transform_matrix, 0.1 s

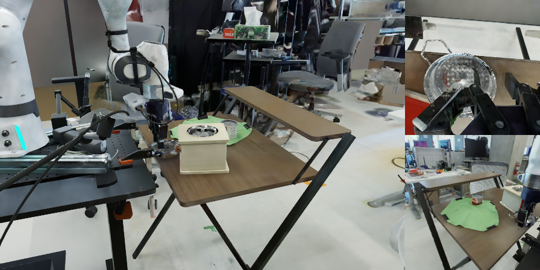R 414 25 24, -1 -1 -100, -12 99 -1, 42. Camera 213 -1038 486, 30 88 -37, 95 -32 0
matrix: -0.992 -0.124 -0.008 0.414 -0.124 0.992 -0.012 0.025 0.009 -0.011 -1.000 0.024; gripper: 0.042

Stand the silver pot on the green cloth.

matrix: -0.990 -0.140 -0.002 0.419 -0.140 0.990 0.003 0.024 0.001 0.003 -1.000 0.019
